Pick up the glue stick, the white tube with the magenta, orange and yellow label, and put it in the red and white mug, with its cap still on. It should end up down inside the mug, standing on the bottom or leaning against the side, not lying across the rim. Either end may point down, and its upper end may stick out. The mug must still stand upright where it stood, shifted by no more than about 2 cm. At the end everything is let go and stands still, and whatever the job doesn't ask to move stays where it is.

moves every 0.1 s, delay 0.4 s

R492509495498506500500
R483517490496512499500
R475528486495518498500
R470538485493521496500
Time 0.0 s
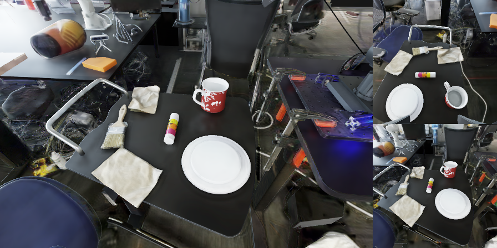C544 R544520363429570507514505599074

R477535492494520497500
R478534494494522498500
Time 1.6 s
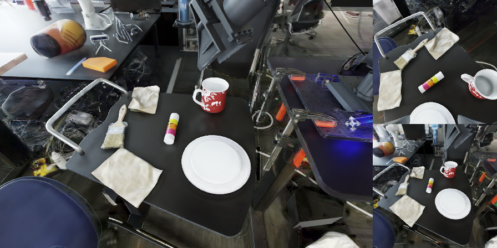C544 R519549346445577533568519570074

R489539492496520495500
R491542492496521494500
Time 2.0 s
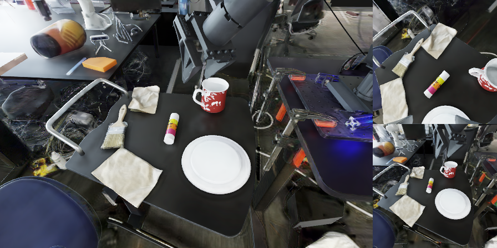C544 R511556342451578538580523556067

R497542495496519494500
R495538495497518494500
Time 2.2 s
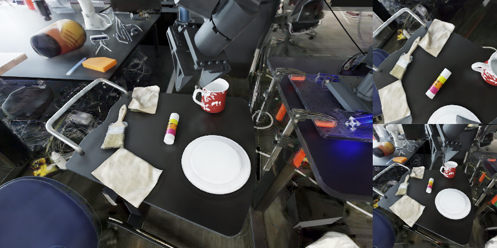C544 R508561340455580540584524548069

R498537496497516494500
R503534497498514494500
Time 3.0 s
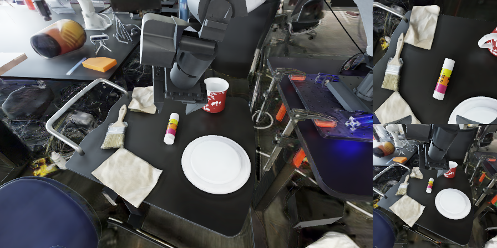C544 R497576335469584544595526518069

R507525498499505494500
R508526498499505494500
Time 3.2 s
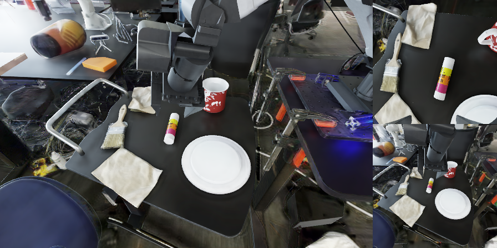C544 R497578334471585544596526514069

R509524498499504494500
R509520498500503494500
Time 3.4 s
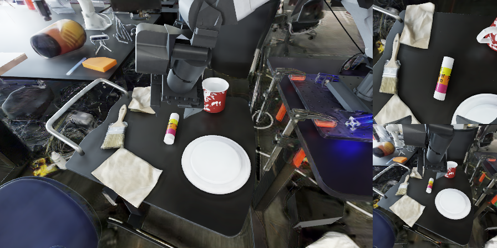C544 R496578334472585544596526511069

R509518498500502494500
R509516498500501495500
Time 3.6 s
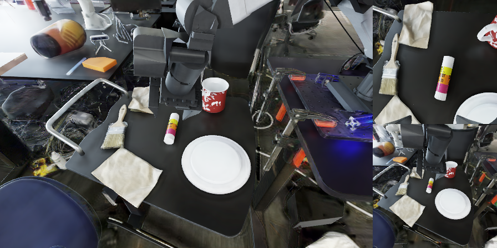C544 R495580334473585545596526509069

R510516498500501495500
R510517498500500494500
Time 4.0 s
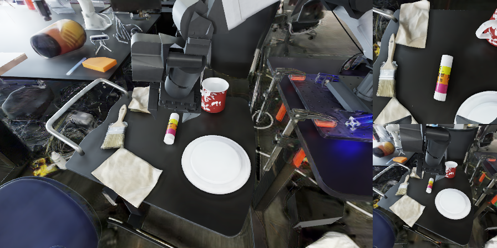C544 R495581334474586545596526506069

R504506498
R499497499
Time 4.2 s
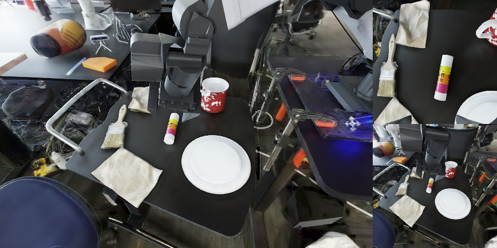C544 R495581334475586545597525506069

R497494500
R496494500
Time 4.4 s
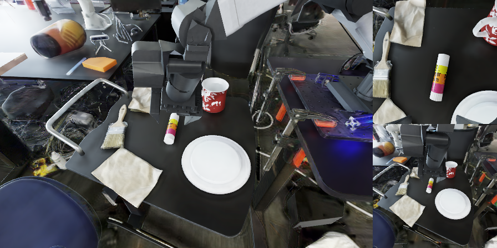C544 R497584334478586545597522506069

R496494500
R496494500
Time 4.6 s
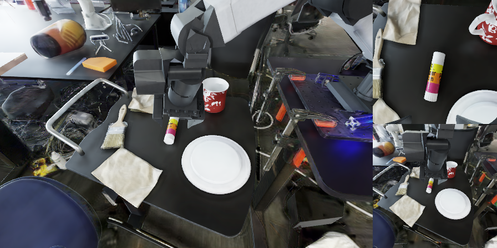C544 R499586333480587545598519506069

R497495500
R498496500
R498496500
R499497500
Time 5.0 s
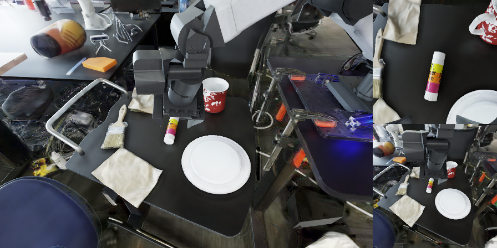C544 R498586333480587545598519506069

R498497500
R498497500
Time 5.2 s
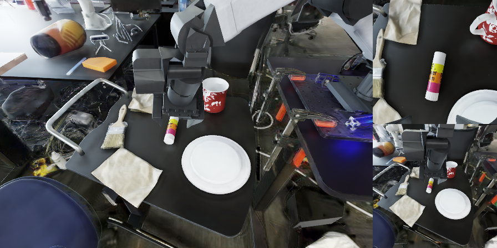C544 R498586333480587545598520506069

R499497500
R499497500
R499497500
R499497501
R499497501
R500497501
R497510508
R493523515
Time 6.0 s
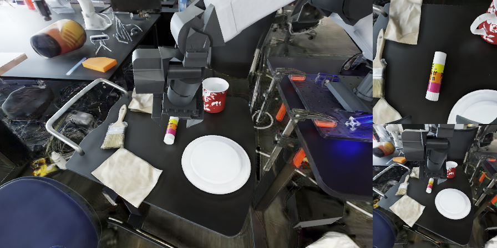C544 R498586333479587545598520506069

R495524513
R496533517
R499543519501499496500
R502543515501498495500
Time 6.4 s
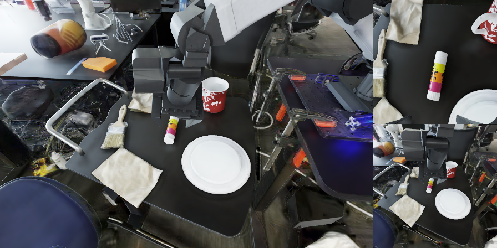C544 R497586333478587545597522506069

R506550514501498493500
R509552512501498492500
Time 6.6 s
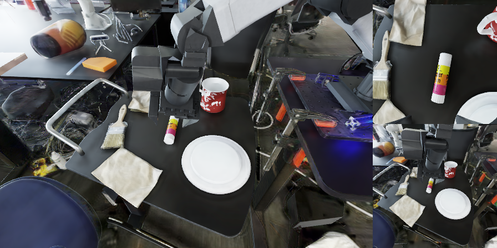C544 R495586335476586545597525505069

R509549510501498492500
R509546509501498492491
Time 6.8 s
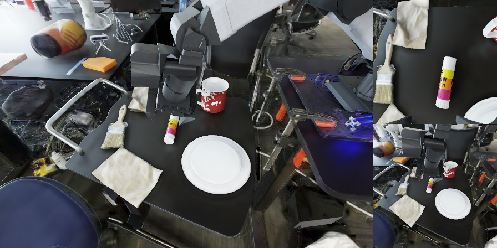C544 R492587337473586545596527505069

R510544508501498493491
R509541508501499493500
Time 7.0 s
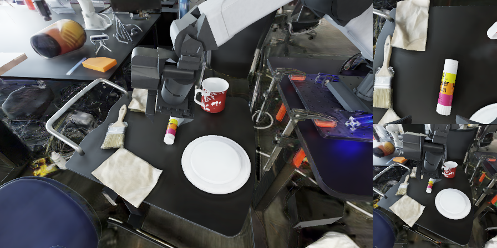C544 R491590339473585545596527505069

R509536507501499494500
R510537507501499493487
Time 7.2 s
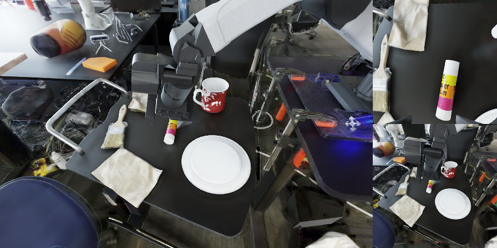C544 R491593340474586545596527505066

R510536506501499493489
R510537506501499493500
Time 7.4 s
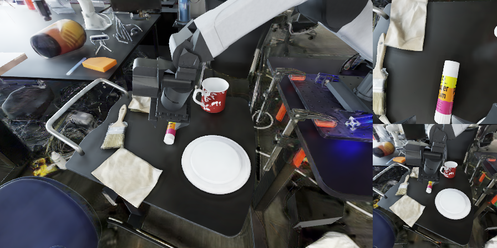C544 R491596341474586544596527505059

R510535506501499493500
R508532505501499494492
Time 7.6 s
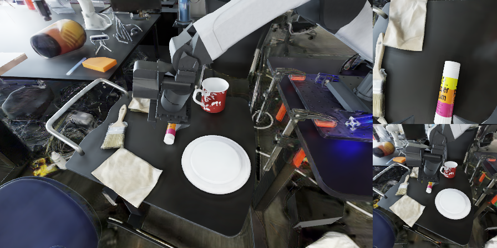C544 R491597341474586545596527505056

R506528505500499495494
R506526504500499495500
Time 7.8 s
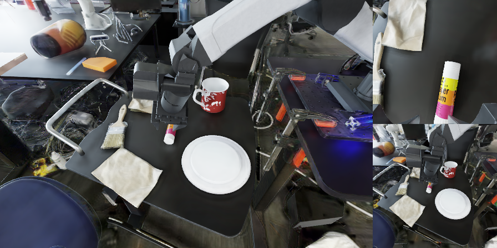C544 R491598341474586545596526505047

R506525504500499495500
R507526504501499495500
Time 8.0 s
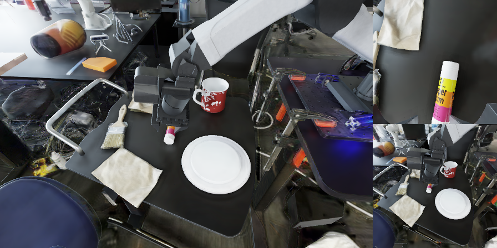C544 R491600342475586545597525505047

R508526504501499494500
R509526504501499494500
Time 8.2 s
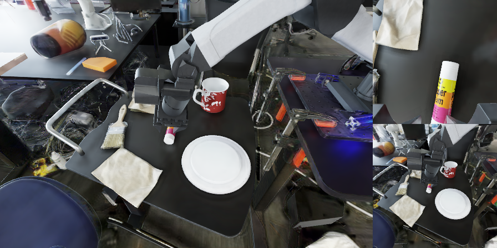C544 R491601342475586545597525506041

R510526504501499494495
R512526504501500494495
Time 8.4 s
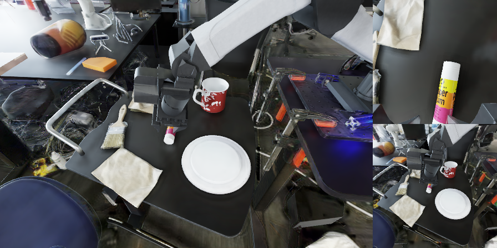C544 R491601342475586544597526505043

R512525503500500495500
R511524503500501495500
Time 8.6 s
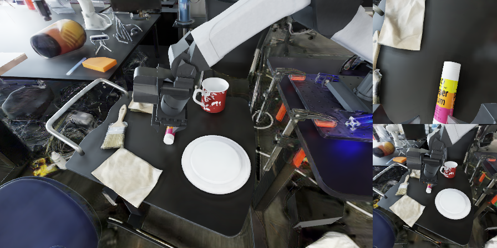C544 R490601342474586544596526506043

R511524503500501495500
R512524503500501495500
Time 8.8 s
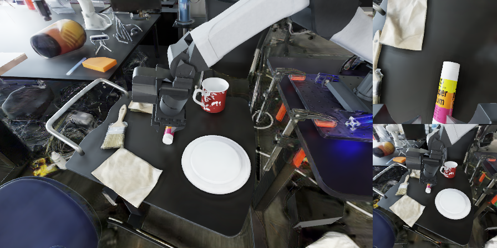C544 R490601342474586545596525507037

R512524503500501495500
R512524503500501495478
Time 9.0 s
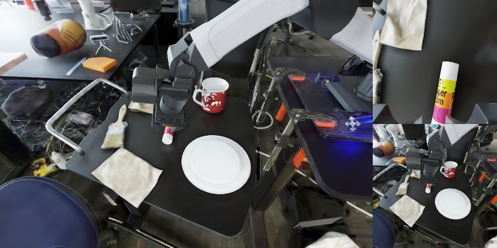C544 R490601342474586545596525507037

R512524503500501495478
R511524502500501495488
R511521501499501496508
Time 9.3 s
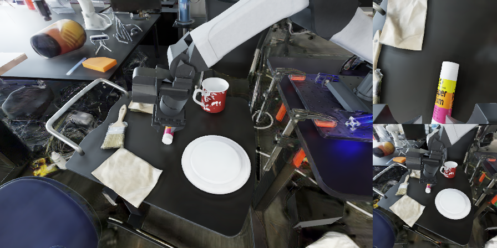C544 R490601342474586545596525507037

R512521501499501495500
R512521501499500495500
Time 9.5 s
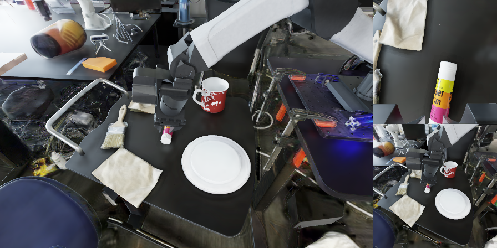C544 R490601342474586545597525507017

R512520501499500495500
R512520501499500495500
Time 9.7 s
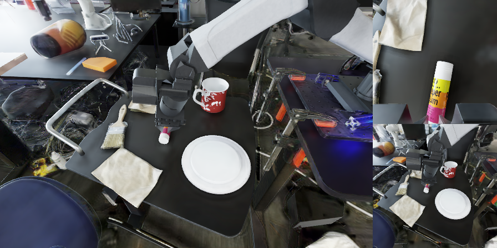C544 R490601343474585545596525507017

R512520501499501495500
R512520501499501495500
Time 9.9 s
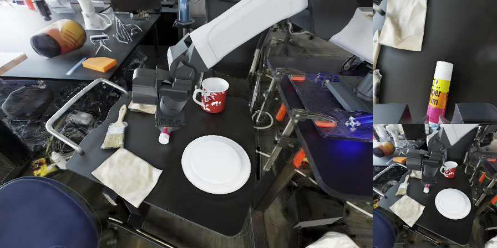C544 R490602343474585545597525507016

R512520501499501495500
R512520501499500495500
R512520501499500495500
R512520501499500495500
R512520501499501495500
R507516502499500495524
R502511503499500495524
R501512504499500495528
R498502504500500497511
R497494502500500499509
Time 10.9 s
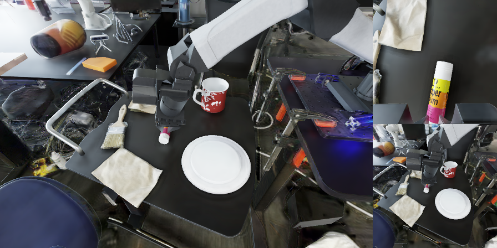C544 R490602342474585545597525507021

R502498502
R502500502
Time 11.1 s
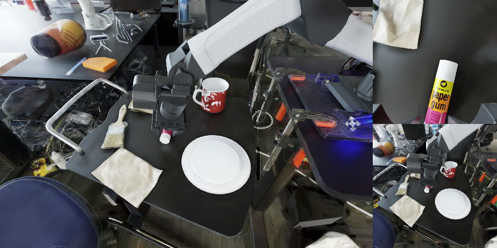C544 R490606343477586545597523507044

R502500502
R502500502
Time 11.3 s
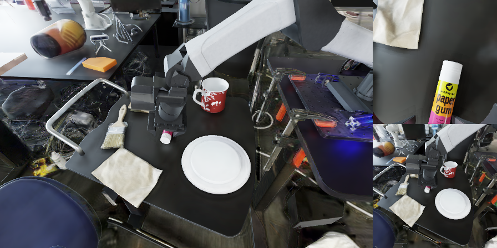C544 R489607343477587544597523506056

R502500502
R502500502
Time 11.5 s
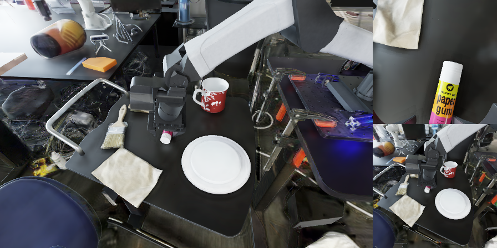C544 R489607343477587544597522506055

R502500502
R503500502
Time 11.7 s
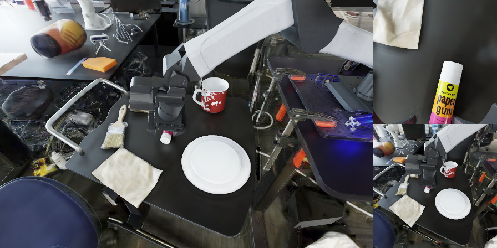C544 R489607343477587544597522506055

R502500502
R502500502
R502500502
R502500502
R502500502
R502500502
R502500502
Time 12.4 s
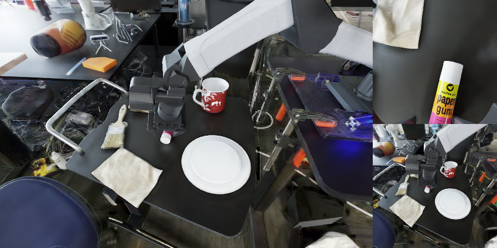C544 R489607343477587544597522507055

R502500502
R502500501
R502500501
R502500501
R502500501
R502500501
R502500501
R502500501
R502500501
R502500501
R502500501
R502500501
R503501501501500499486
R504502501501500499486
R500501500500500501471
R495499500500500504480
R494499500500500504485
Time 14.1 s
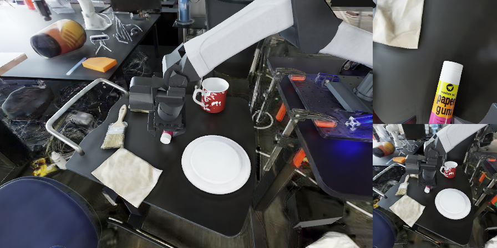C544 R489607343478587544598521507050

R494499500500500504488
R494499500500500503488
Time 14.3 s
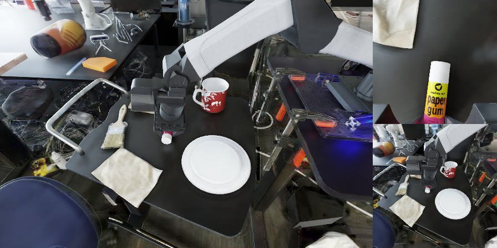C544 R491608344481588544598518507033

R494499500500500503489
R494499500
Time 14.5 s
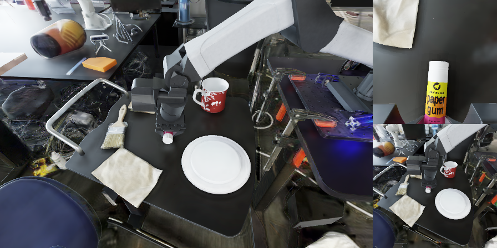C544 R491608344480587544598518507028

R494499500
R494499500
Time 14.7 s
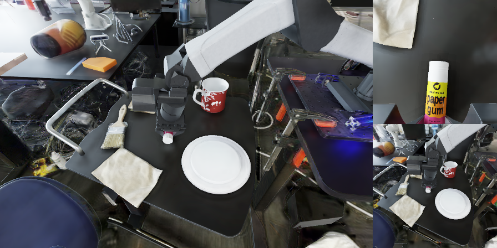C544 R491608344480587544598519507028

R494499500
R494499500
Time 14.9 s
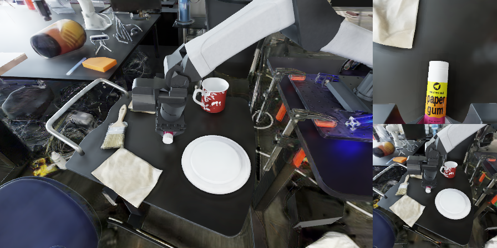C544 R491608344480587544598519507028

R494499500
R494499500
R494499500
R494483500499501504490
R494466500498501506490
R494448499491503508490
R492430498483504510490
R482431493484503513490
R474418488480504517490
R474433482485502516490
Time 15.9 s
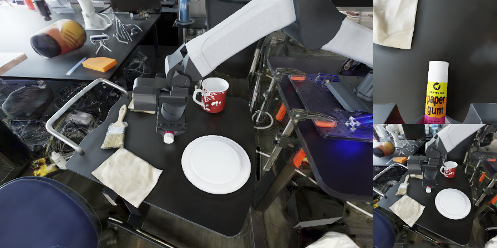C544 R493607345482588544598517507028

R481430480481502514490
R487425482477503513490
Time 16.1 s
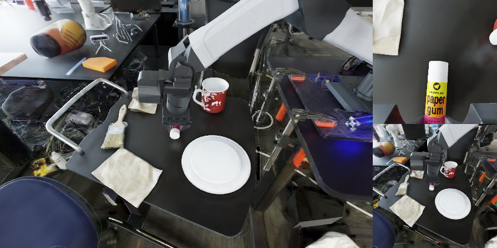C544 R497604348486591540599514503028

R491415484473504513490
R489424488479504513490
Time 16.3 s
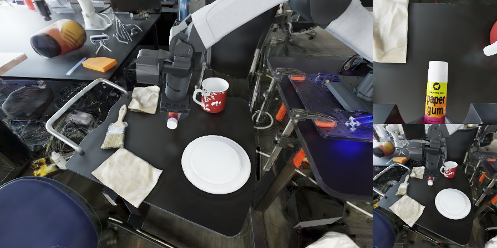C544 R495596350483592534598519498028

R492420493478504513490
R497419493476503512490
